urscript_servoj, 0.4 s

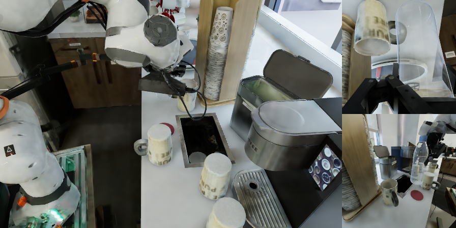R joints 13 -26 -4 -146 51 132 -86, 448 191 245, 23 67 -71, -91 41 10, 60. Camera 253 -481 650, 23 72 -65, 95 -31 0
servoj([0.2354, -0.4598, -0.0703, -2.5532, 0.8927, 2.2967, -1.5008])
rq_move(80)

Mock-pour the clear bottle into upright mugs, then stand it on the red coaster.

servoj([0.2410, -0.3582, -0.1870, -2.5475, 0.7738, 2.1627, -1.8826])
rq_move(197)
